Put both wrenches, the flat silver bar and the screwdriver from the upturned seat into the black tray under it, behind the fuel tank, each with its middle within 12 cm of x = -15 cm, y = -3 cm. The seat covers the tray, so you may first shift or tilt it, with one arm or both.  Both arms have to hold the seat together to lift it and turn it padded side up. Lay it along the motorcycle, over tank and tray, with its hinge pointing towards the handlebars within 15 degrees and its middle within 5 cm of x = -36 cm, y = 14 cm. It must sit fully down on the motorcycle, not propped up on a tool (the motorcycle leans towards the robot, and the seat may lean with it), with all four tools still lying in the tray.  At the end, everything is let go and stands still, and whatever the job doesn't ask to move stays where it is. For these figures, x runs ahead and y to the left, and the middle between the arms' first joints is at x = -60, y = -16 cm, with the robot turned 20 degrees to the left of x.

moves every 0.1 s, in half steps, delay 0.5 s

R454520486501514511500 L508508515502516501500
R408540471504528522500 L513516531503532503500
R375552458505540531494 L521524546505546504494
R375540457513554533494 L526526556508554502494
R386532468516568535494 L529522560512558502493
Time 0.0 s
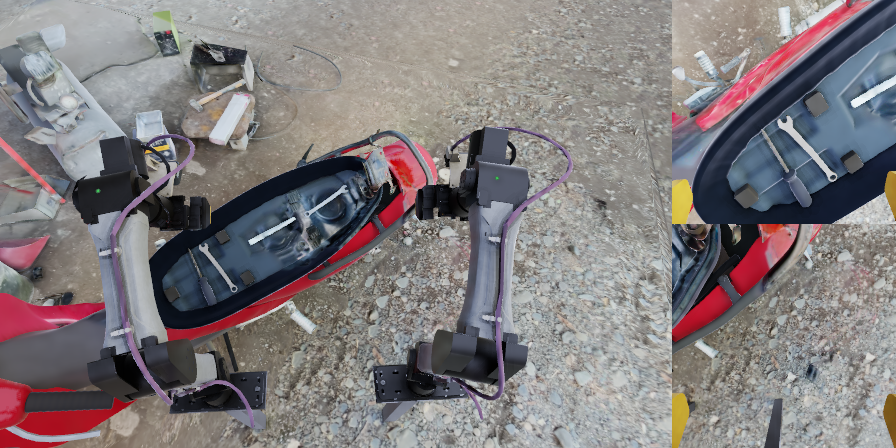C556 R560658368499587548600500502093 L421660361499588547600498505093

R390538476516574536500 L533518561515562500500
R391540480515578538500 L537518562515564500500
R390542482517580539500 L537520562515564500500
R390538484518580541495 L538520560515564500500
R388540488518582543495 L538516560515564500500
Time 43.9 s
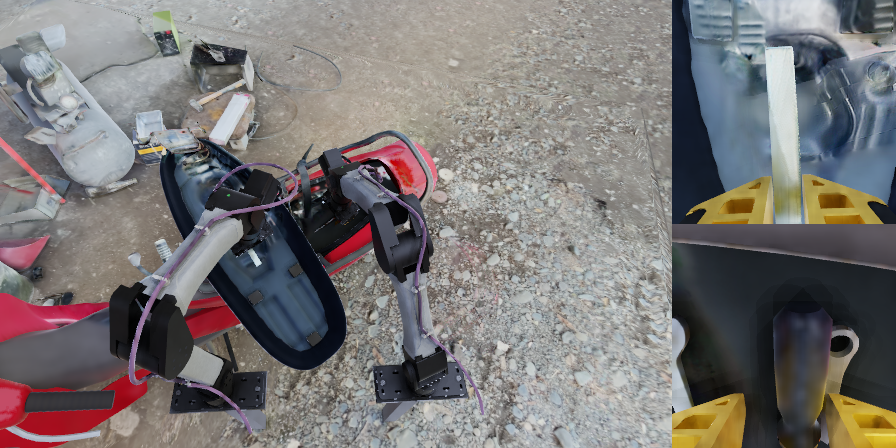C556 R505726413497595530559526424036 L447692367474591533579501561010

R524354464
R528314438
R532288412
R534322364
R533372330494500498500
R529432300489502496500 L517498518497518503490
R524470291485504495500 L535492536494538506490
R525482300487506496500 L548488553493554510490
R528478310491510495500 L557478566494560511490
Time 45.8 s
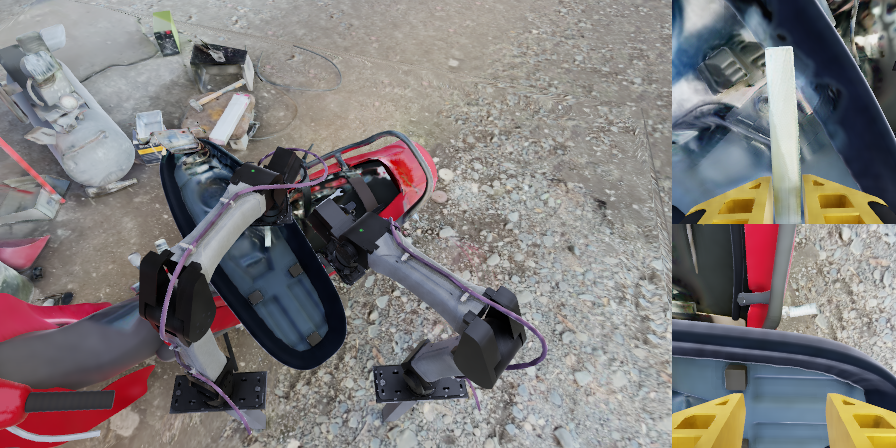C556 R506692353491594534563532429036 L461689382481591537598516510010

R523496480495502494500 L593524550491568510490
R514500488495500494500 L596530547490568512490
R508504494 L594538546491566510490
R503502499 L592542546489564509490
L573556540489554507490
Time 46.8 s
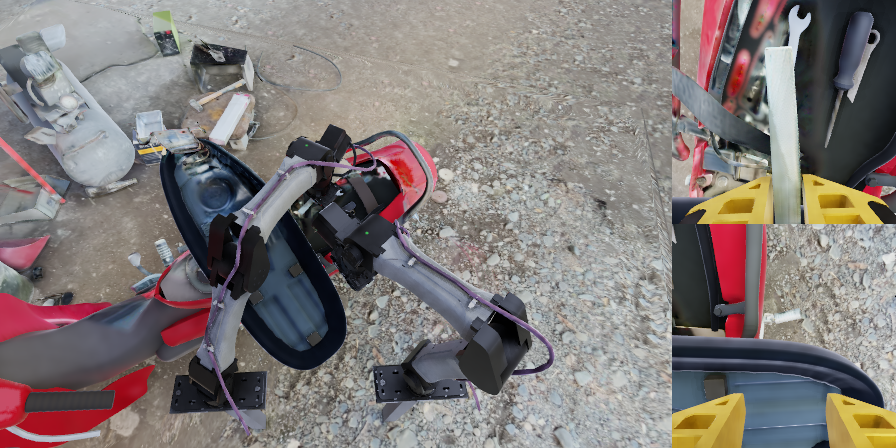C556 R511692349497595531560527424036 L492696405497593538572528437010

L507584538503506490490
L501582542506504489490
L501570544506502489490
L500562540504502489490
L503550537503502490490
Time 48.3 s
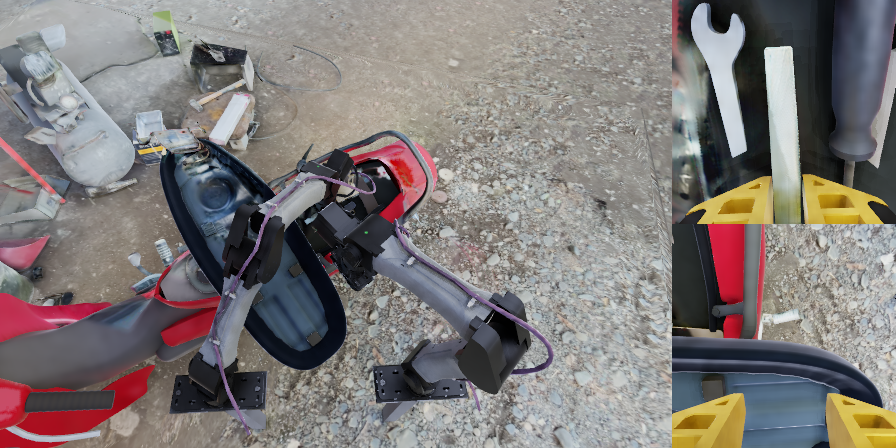C556 R511692349498595531560526424036 L494723412499594534558528424010

L507494504
L507494504
L507494504503502497514
L507494504503502497511
L507494504503502497508
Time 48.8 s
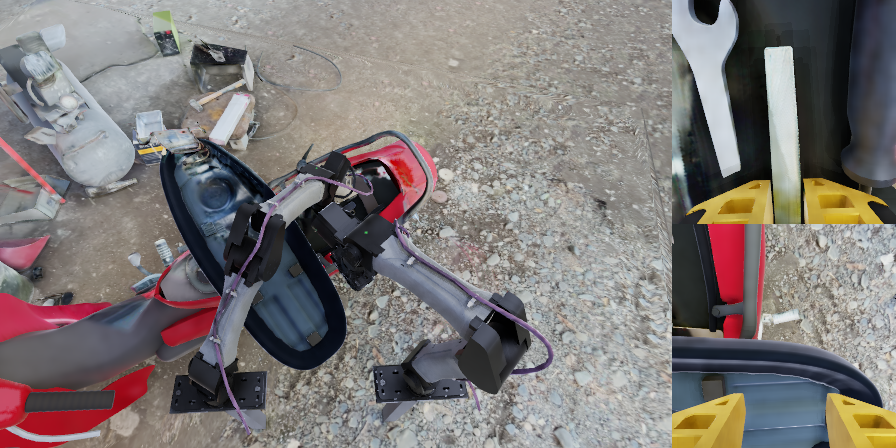C556 R511692349498595531560526425036 L494727413500595533559526424010

L503494503
L504494501
L504494501
L510464495
L514434488
L522382476
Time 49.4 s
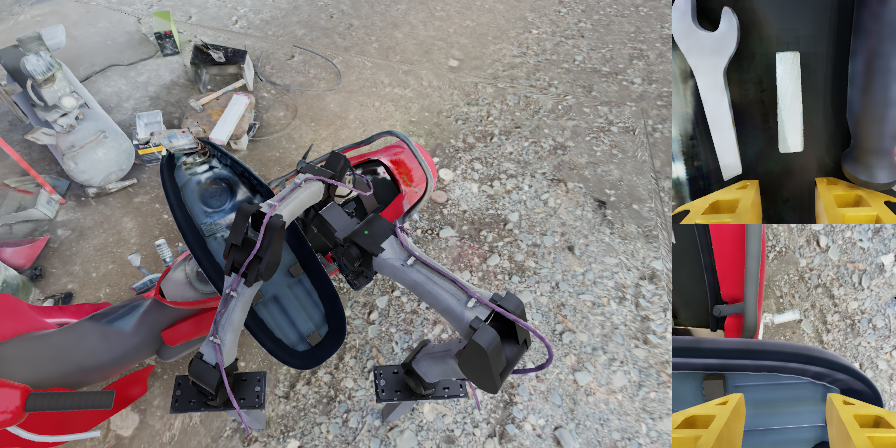C556 R511692349497595531560526425036 L494727413501594533559526423021

L528332463
R489502509506486500500 L515318452505486497510
R479504521513472500500 L494334439506472495510
R468506530517460499507 L463378436505458497510
R463510537520452498507 L445400449509450497505
R461516536520448496507 L438418464514446496506
R462522534520446496500 L434432471516444495500
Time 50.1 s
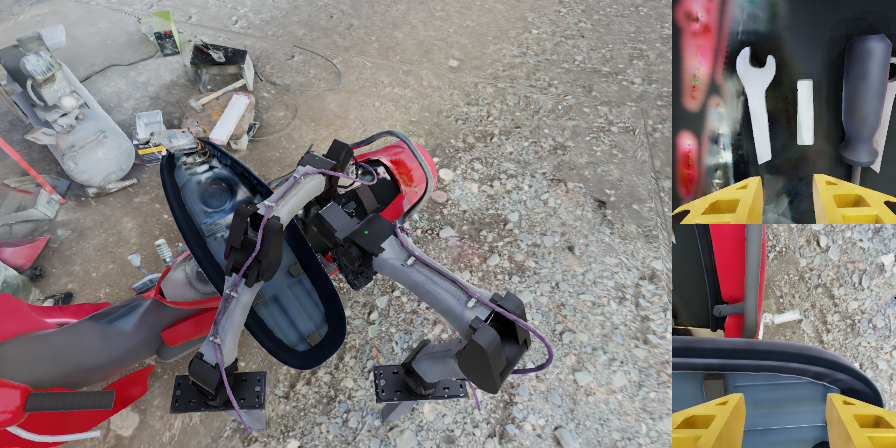C556 R511692349497595531561526425036 L498714415504593537559527424023

R462522534520446496505 L434440483521442494506
R458520535520446498500 L433440494528438492505
R453520536519444500506 L418432501538424487514
R452520533521442500500 L402426505545410483512
R450520532521442500506 L391420508550400480513
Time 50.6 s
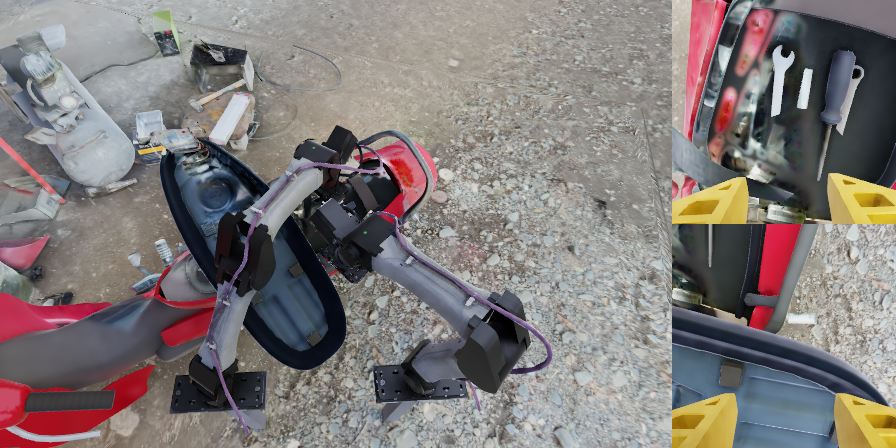C556 R506691355489591539576533444045 L496698407502591541574526438036

R448516532520442502500 L388416511555394479508
R446514533520442502505 L386422508557392478511
R448514532522442503500 L384430503557390480507
R447516529522440503505 L380438502555390479510
R447514529522440505500 L375440503554390481507
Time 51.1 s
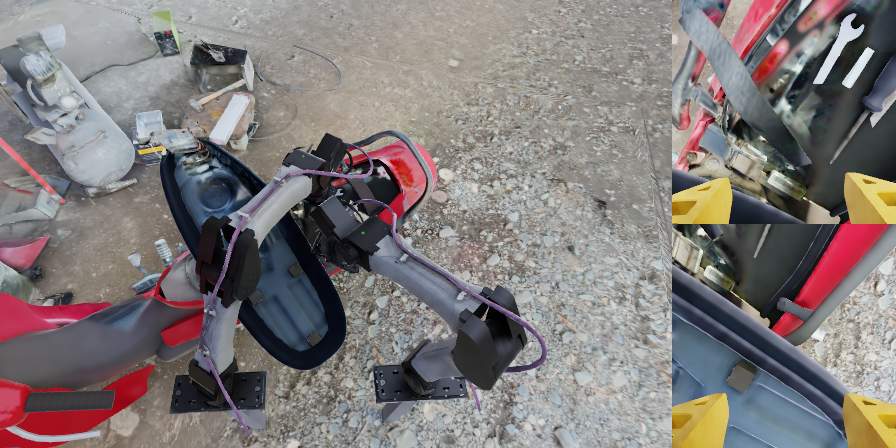C556 R500693362479587545590534474054 L484696405489587548592527473054

R445512529522440505506 L372446500554390481500
R443512528522438505500 L370454495551390485500
R443508528523438505506 L403460488538418493500
R441504528523438505500 L439466487523448501500
R440496531525438508505 L467478483510472507500
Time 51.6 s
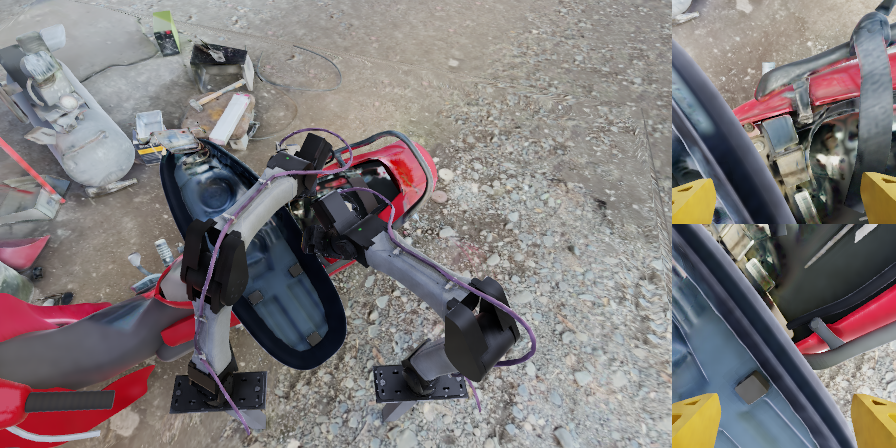C556 R494695368467583546594533508061 L467691408467576556592513537070

R437488533528438511500 L478482485503482511500
R445478527523454514500 L480482485500488513500
R457472516519468514500 L480482485498490512500
R466470508514480515500 L482486484498492512500
R471474506510486514500 L487490488497496510500
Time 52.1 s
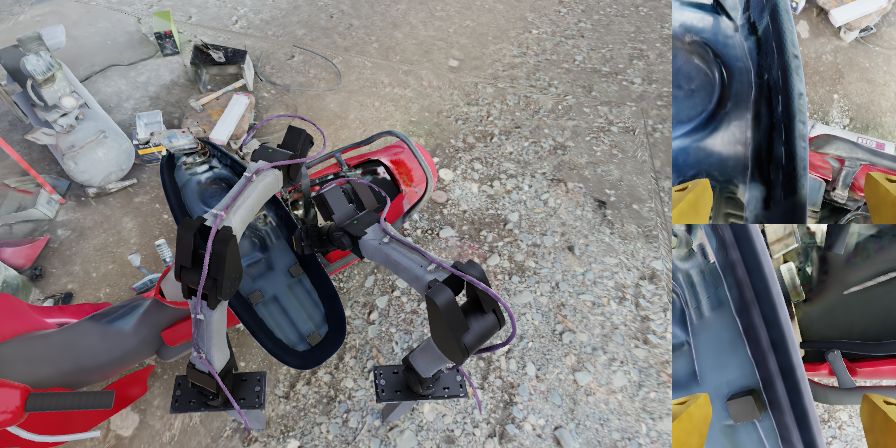C556 R488700374456581540587528540071 L452686410450569552564489576072

R475478507508490513500 L492496491496498507500
R475478505507492513500 L497496495
R479480506507494511500
R486486504504496508500
R491492501503498505500 L502504501
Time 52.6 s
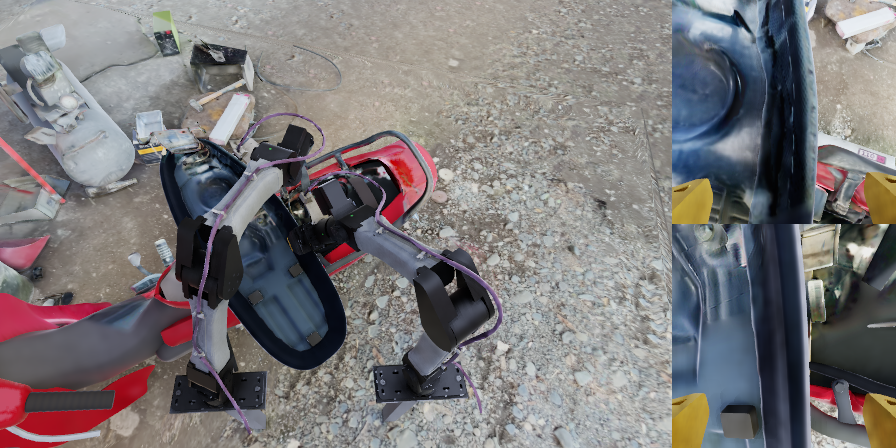C556 R484701377448578536577525558073 L450684409445566551560488579072

R496496501
L502504501
hold
hold
hold
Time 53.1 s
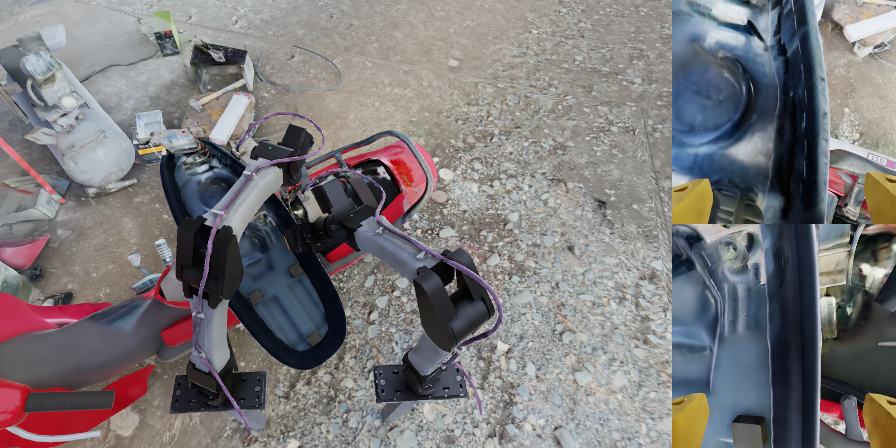C556 R481698377443574536574527562073 L448683408443566549559491580072

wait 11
R492528504 L488526511493498502500
R483556507 L476548522488496505500
R476580511 L466566533482496505500
R474600509 L456568541482494505500
R475592507 L458546541489494503500
R478574510 L465524537494494500500
R487544508 L480500529
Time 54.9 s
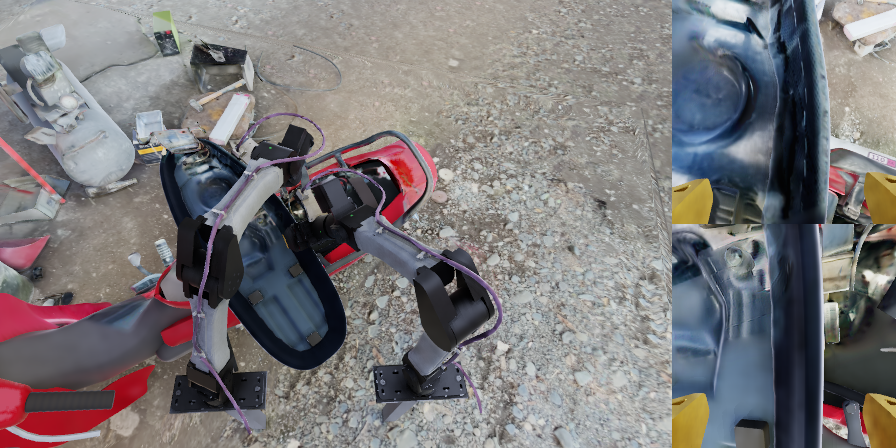C556 R480698378442573537573527562073 L448685408443566548559492580072

R496528505 L489488522
R502520501 L491486514
R504522499 L490486512
R506524495500504494500 L490488512
R508526494498502493500 L491490510
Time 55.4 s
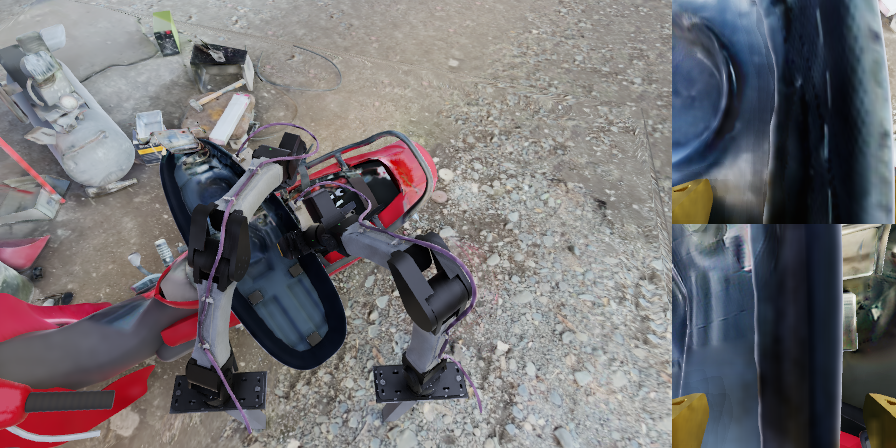C556 R475712380442574534572528563073 L442700413439570537556506583072

R508524494497502495500 L494496505
R508520496
R504510499
hold
hold
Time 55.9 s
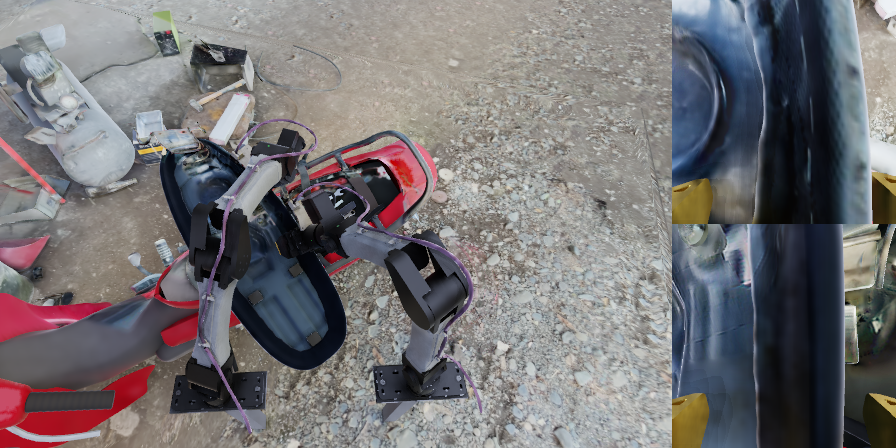C556 R474712381441572536573528563073 L441699415439570538556504583072

hold
hold
R500498500500500500460 L501498498500500500460
R500498500500500500460 L501500498500500500460
R503498503501502498460 L501498498500500500460
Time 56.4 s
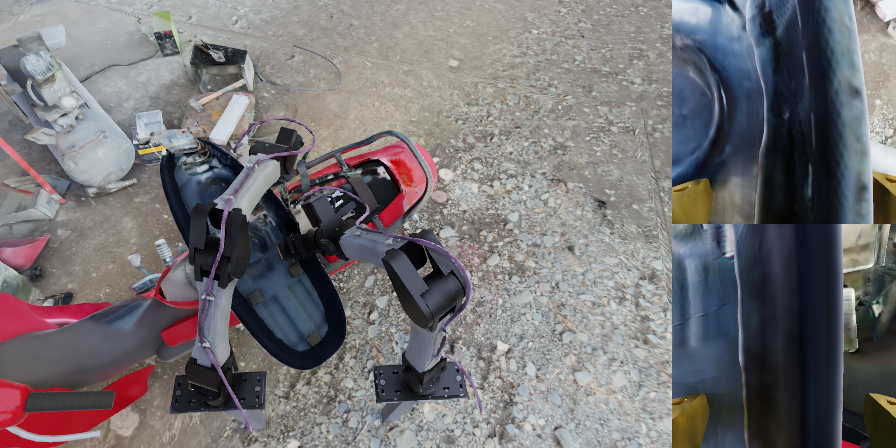C556 R475715380443574536574527562073 L441699415439570538555504583072

R505500506503502497460 L497504495501498498460
R503500505504502495460 L495504494501496498460
R503500505504502495460 L495506494501496498460
R503500505504502495460 L495506494501496498460
R503500503504502495490 L494506494501496498460
R501468511513494485490 L478476485508488488490
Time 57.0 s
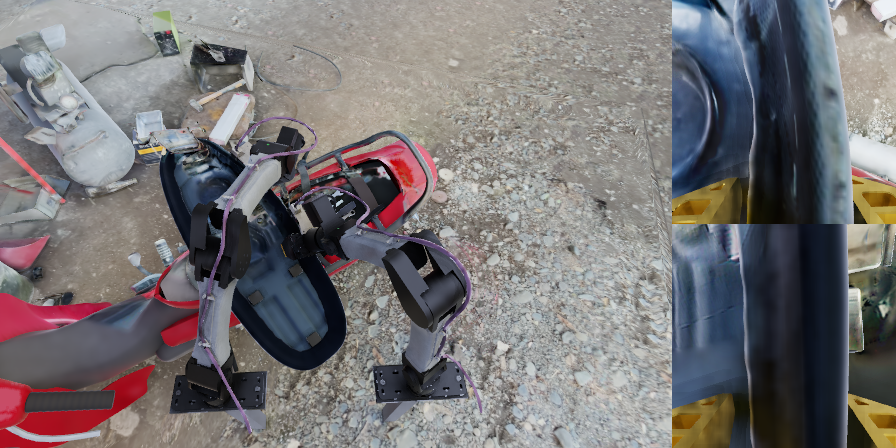C556 R474715380441573534573530562046 L442698416439569539558505582041

R498438520522486476490 L461448477518478476490
R492408525534478467490 L446420466527472469490
R486386531545470464460 L428394454535462461490
R482374530555464465461 L422380440544456459490
R482374524556462467461 L427378427547454463490
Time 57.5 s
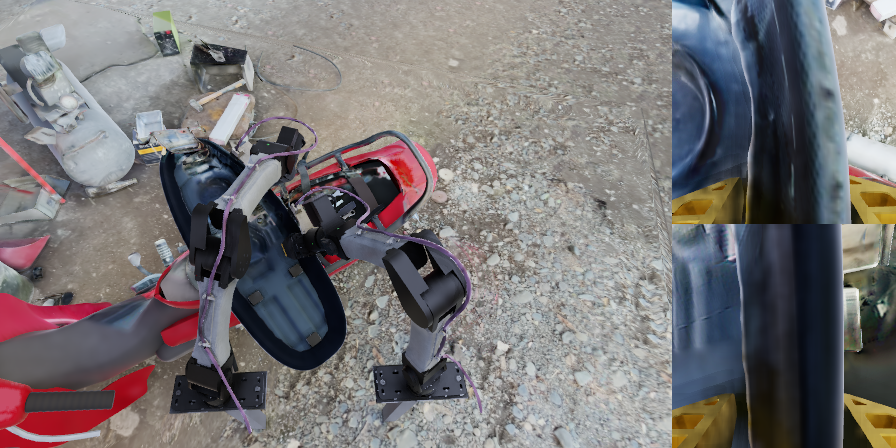C556 R474715380441573534573530562044 L442698416439569539558505581040

R480374510557462472461 L433380414548456469490
R479374502556462474490 L438382403548458473490
R478368489558464476490 L445380395548460475490
R479360481559466479490 L450378386548462475490
R480348469561466479490 L452378378548464475490
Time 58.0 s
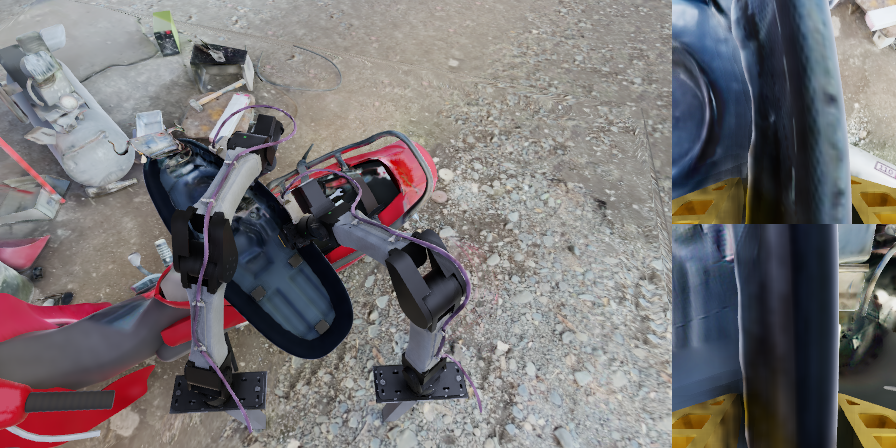C556 R473705384450577538569509572040 L434689414447574541548486587040

R478336464565466481490 L455372377551466476490
R474324462568466484490 L457366377557468478490
R474316462571468489490 L459358382564472478490
R471306466573468494490 L464356394569476480490
R472292470574470498490 L467348412579480483490
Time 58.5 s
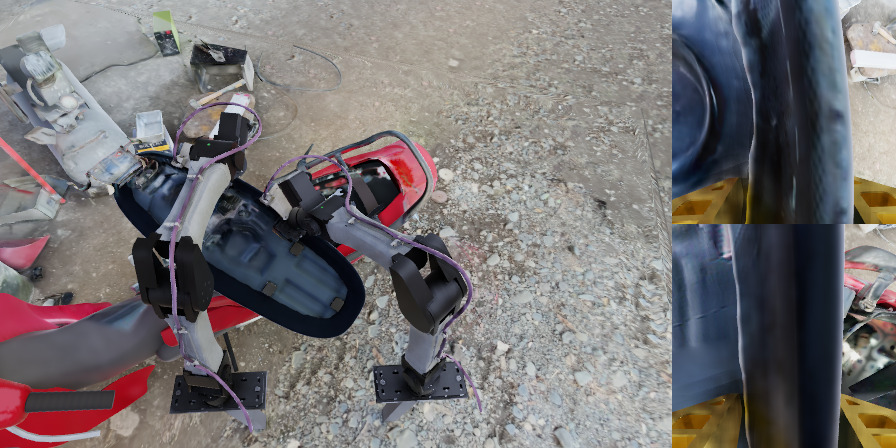C556 R470695385454575548554481582039 L425677402451573547526461588041

R473282473577472501490 L473340425585484485490
R474276475581472502490 L477338434591486485490
R476272476585474502490 L481338442595488486490
R478268476588474500490 L483338448601490486490
R485288487576480505490 L492350479590496493490
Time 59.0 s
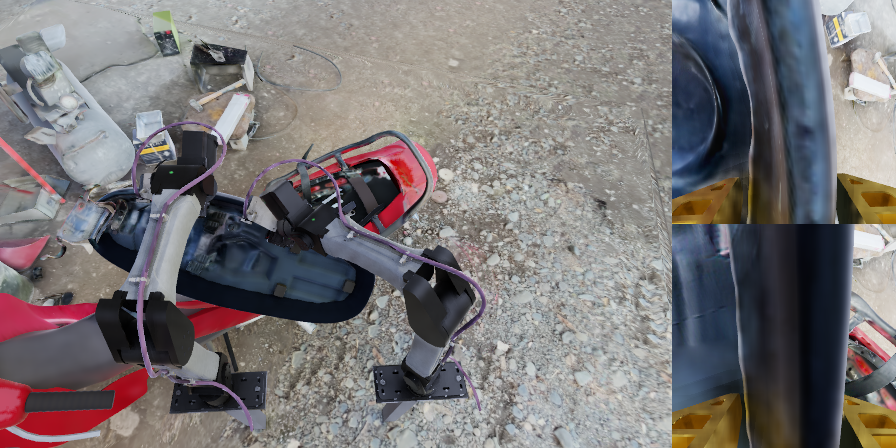C556 R466686377458570557533453582039 L417669380453574548502447585041

R494308498566486510490 L501358509580502498490
R505324506556492515490 L509366532570506503490
R508332507552494516490 L511372539568508505490
R506334506550494516490 L509372537566508504490
R505336506550494516490 L509372537565506506490
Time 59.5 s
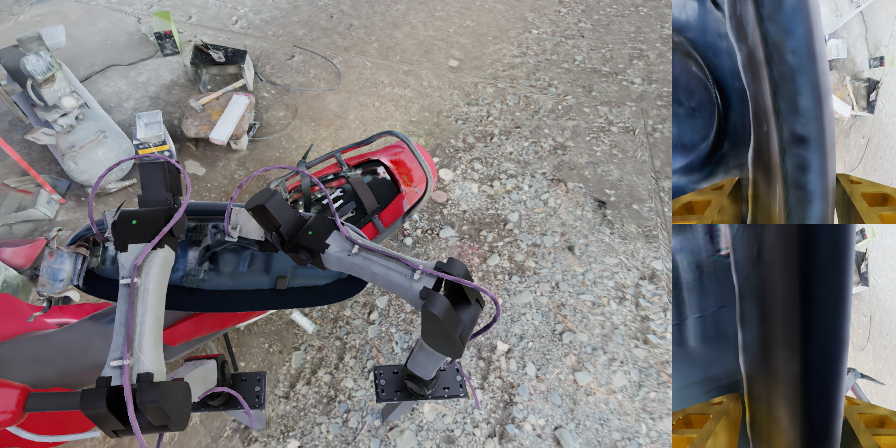C556 R460673370453560565516433573039 L410661361453568556484431571041

R503340505547492517490 L508376536565506506490
R499352502543492518490 L504382533558504508490
R494374500534490519490 L500396534551504510490
R490400499523490522490 L496412539540504513490
R484422499516490522490 L492428539533502515490
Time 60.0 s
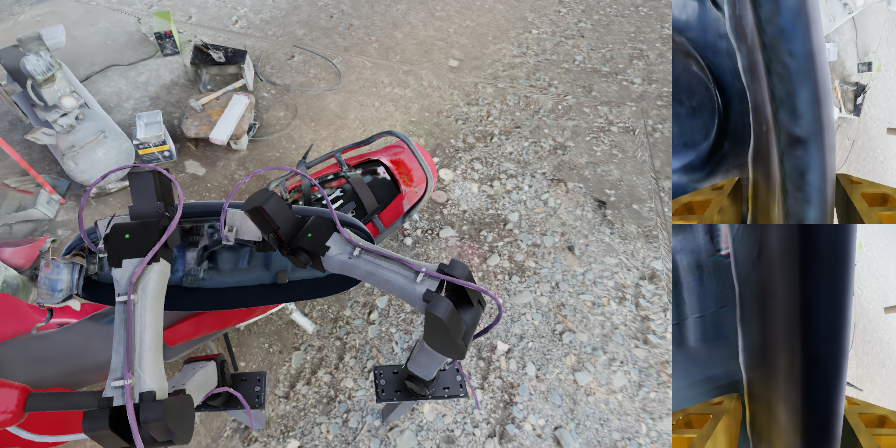C556 R460669370453556568513428568039 L410659360454566559482427566041

R482438497510490522490 L490442539527502513490
R482448497508490521490 L489452536524500512490
R481454494506490521490 L488458532520500510490
R481460494505492518490 L489464528518498508490
R480466496505494518490 L491474522516496503490
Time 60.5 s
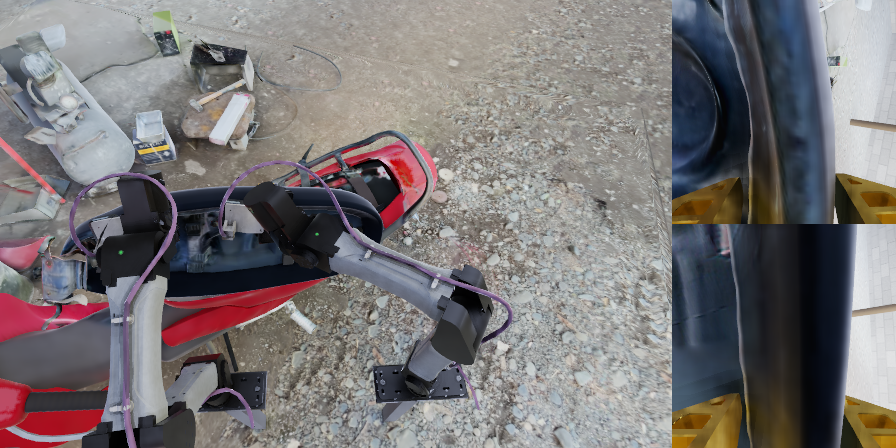C556 R462658371455546576510418556039 L412650359456557570480418554041

R482472498503496516490 L492480518513494498490
R484476499503498516490 L495486515512494495490
R484478499503498516490 L495488515512494495490
R485478502503498516490 L498488514512496495490
R485478502503500516490 L498486514513496493490
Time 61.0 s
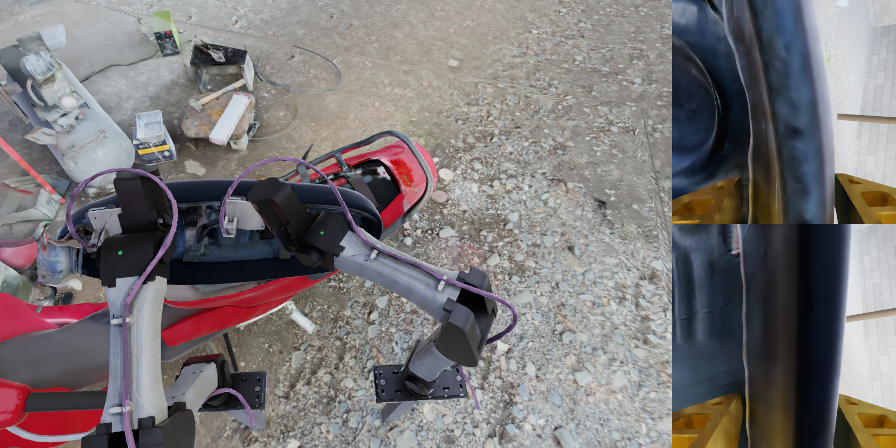C556 R463654371452544576511417554039 L412645362455550574487414550041

R487476502503500516490 L498486512512496495490
R487476502504500514490 L498486512512496495490
R487476502504500514490 L498486512512496495490
R466470533513490511490 L481488528523490488490
R445462567523480507490 L462492540533484483490
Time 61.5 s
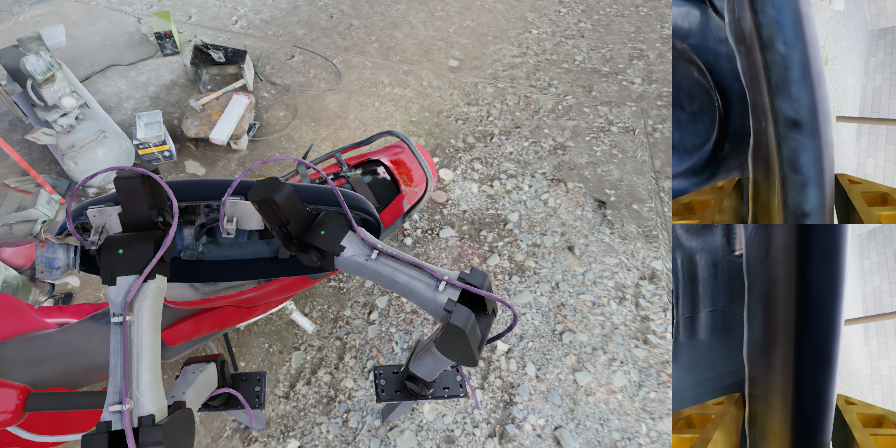C556 R462654371451543576510417555038 L411645363454549574488414550041

R427456592530472503490 L450494551544478480490
R408460612537470501490 L439500554548474480490
R403470614539468504490 L439502548550472482490
R403472610540466506490 L444500539552472483490
R406468600541464509490 L451496531553474485490
R407460596543462511490 L454488525557474486490
R408460586546462514490 L459488523559478491490
